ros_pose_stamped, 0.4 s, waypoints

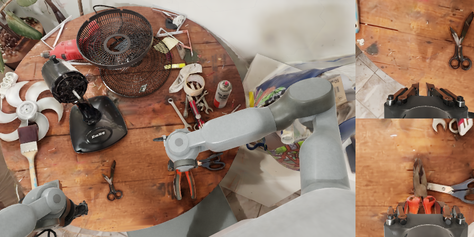R 315 -79 42, 0 0 -100, -30 -95 0, 61. L 307 299 80, 0 0 -100, -11 -99 0, 16. Camera 135 22 1075, 34 -15 -93, -41 -91 0
right_pose: {position: {x: 0.3154, y: -0.0788, z: 0.0418}, orientation: {x: 0.989, y: -0.151, z: 0.000, w: 0.000}}
right_gripper: {position: 0.0609}
left_pose: {position: {x: 0.3074, y: 0.2988, z: 0.0797}, orientation: {x: 0.999, y: -0.053, z: 0.000, w: 0.001}}
left_gripper: {position: 0.0163}

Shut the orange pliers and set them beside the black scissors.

right_pose: {position: {x: 0.3154, y: -0.0193, z: 0.0415}, orientation: {x: 0.995, y: -0.096, z: 0.000, w: -0.003}}
right_gripper: {position: 0.0196}
left_pose: {position: {x: 0.3073, y: 0.2990, z: 0.0797}, orientation: {x: 0.999, y: -0.054, z: 0.000, w: 0.001}}
left_gripper: {position: 0.0155}
